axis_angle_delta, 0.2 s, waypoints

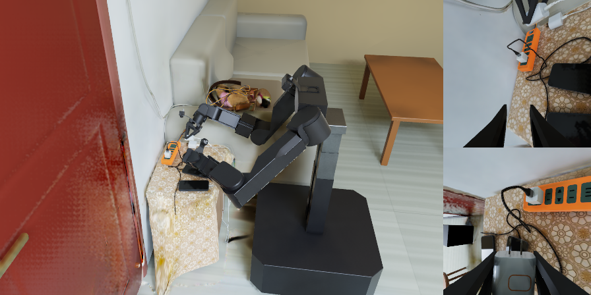R 572 -158 141, 46 54 -70, 3 -80 -60, 42. L 529 53 169, 59 -70 -41, -72 -21 -67, 26. Camera 162 1500 1239, 11 -82 -56, -99 -14 0

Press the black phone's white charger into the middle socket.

right position: -0.1 2.2 -0.1; rotation: 1.00 0.10 0.01 10.1; gripper: 2.7
left position: -1.4 -1.2 -0.3; rotation: 0.11 -0.99 -0.12 8.6; gripper: 2.7
